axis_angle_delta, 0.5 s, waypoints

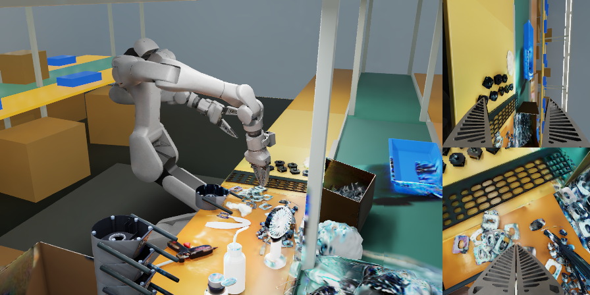R 584 -136 83, 11 24 -96, 91 -42 0, 0. L 362 263 192, 93 1 -38, 38 -1 93, 119. Camera 955 -1670 813, -32 88 -34, 94 34 0

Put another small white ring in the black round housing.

right position: -13.0 -7.2 2.5; rotation: -0.02 0.00 1.00 25.5
